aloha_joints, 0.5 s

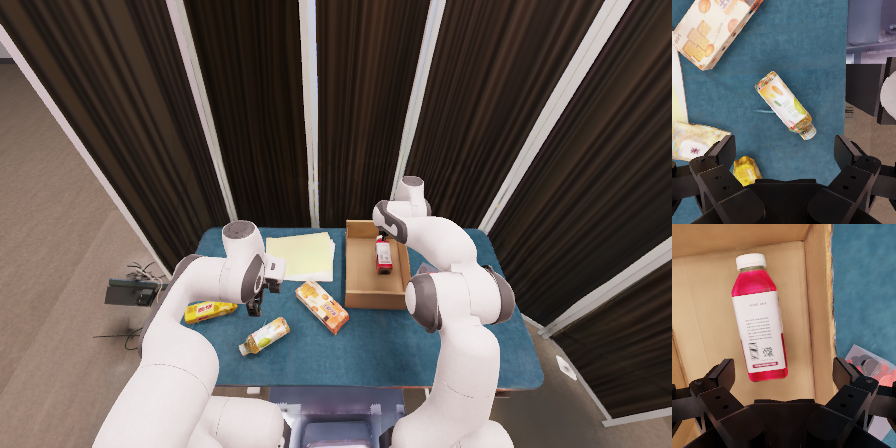R joints 3 32 2 -92 -1 124 -37, 687 -196 169, 0 0 -100, -6 -100 0, 85. L joints 1 -40 -1 -154 0 112 45, 324 251 306, -3 1 -100, -100 -1 3, 85. Camera -73 11 1156, 64 3 -76, 7 -100 2
[0.019, -0.700, -0.020, -2.682, 0.000, 1.950, 0.778, 1.00, 0.051, 0.557, 0.039, -1.605, -0.024, 2.160, -0.638, 1.00]

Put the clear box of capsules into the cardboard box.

[0.019, -0.700, -0.020, -2.682, 0.000, 1.950, 0.778, 1.00, 0.045, 0.536, 0.033, -1.641, -0.022, 2.180, -0.632, 1.00]
